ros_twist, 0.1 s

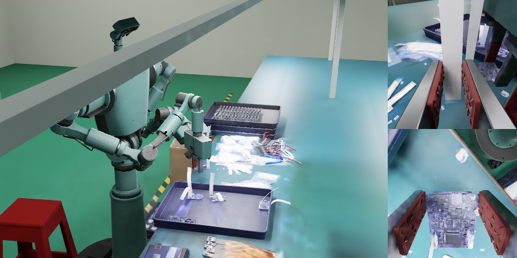R 377 -74 62, 1 0 -100, -76 65 -1, 40. L 371 22 115, 73 -62 -29, -65 -76 0, 13. Camera 942 -1678 852, -32 88 -34, 94 34 0

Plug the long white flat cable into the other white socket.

right_twist: {linear: {x: 0.000, y: 0.000, z: 0.000}, angular: {x: 0.00, y: 0.00, z: 0.00}}
right_gripper: {position: 0.000}
left_twist: {linear: {x: -0.015, y: -0.041, z: 0.012}, angular: {x: -0.40, y: -0.47, z: 0.02}}
left_gripper: {position: 0.010}
